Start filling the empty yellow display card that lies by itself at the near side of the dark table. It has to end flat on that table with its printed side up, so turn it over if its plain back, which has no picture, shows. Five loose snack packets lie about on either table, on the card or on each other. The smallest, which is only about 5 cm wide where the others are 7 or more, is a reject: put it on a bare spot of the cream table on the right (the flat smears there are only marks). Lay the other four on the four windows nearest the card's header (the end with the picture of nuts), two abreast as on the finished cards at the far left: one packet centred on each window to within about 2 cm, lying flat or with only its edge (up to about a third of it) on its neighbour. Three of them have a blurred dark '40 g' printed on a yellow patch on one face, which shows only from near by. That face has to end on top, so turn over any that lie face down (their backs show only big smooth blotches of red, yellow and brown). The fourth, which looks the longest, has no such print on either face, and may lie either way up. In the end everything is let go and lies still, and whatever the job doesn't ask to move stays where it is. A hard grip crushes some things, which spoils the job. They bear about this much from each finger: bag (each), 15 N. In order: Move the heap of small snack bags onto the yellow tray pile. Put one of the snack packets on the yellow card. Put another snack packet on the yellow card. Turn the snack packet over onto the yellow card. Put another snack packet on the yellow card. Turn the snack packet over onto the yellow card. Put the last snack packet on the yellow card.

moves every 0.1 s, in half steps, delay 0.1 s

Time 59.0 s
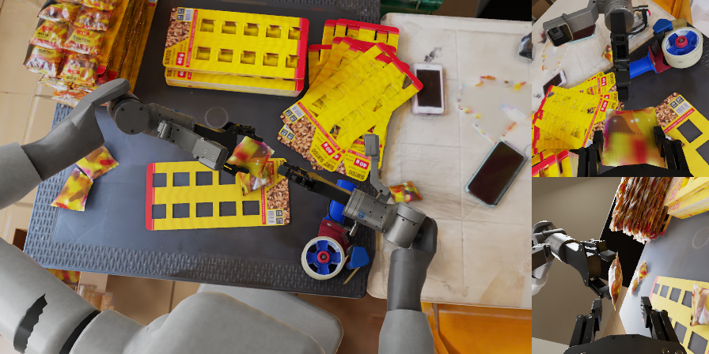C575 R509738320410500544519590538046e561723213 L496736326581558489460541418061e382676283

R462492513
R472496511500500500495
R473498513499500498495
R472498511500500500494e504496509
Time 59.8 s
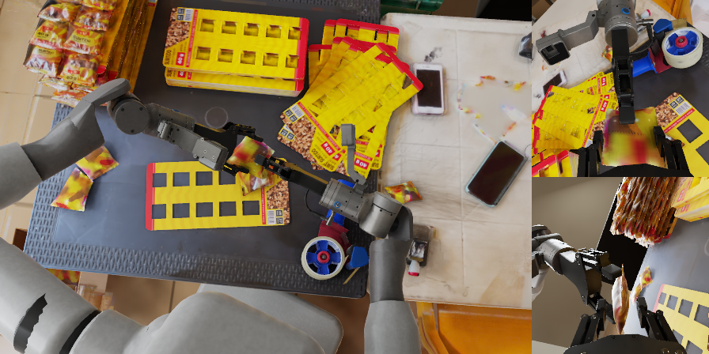C575 R498736325410500544519590538036e557723217 L496736326581558489460541418061e382676283

R487500505e510494509
R487502505e514494509
R493508503
R496504501499500498495
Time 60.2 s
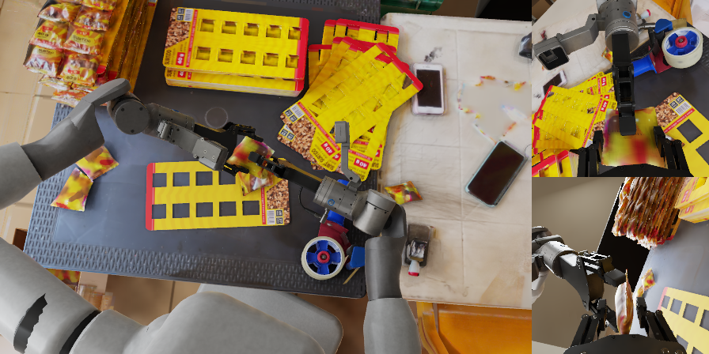C575 R495735326410499544518591538035e558722218 L496736326581558489460541418061e382676283

R501502502498500501495
R500500500498500501494
R500500500500500500494
R500500500500500500494
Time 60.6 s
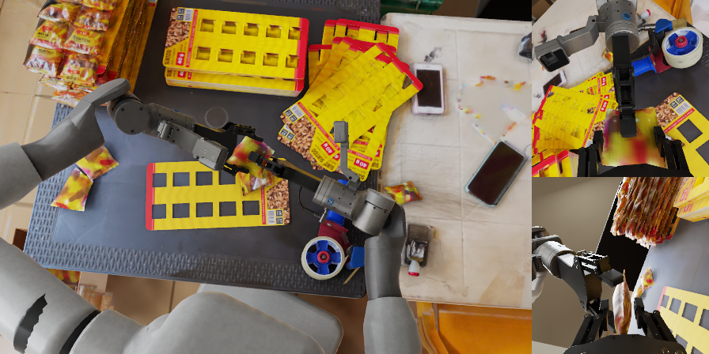C575 R495736326410500544518591538029e558722218 L496736326581558489460541418061e382676283

R500500500500500500494
R500502500500500500494
R500502500500500500494
R500500500500500500494
